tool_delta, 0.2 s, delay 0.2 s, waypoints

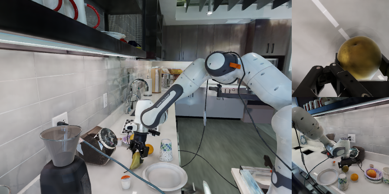R -48 546 892, -12 99 -12, 68 -1 -74, 63. Camera 575, 0 20 98, 100 0 0

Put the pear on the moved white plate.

R482515392501500500460
